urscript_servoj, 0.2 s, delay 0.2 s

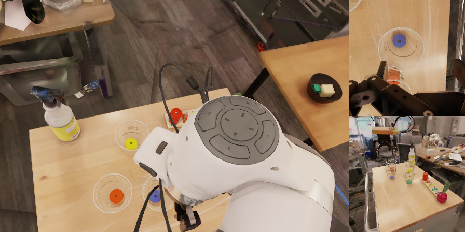R joints -6 6 22 -119 -2 124 -41, 537 154 197, 0 0 -100, -86 52 0, 87. Camera 545 269 704, 21 -43 -87, -70 -69 17
servoj([-0.1070, 0.1056, 0.3895, -2.0752, -0.0295, 2.1577, -0.7171])
rq_move(0)

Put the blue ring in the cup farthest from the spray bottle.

halt
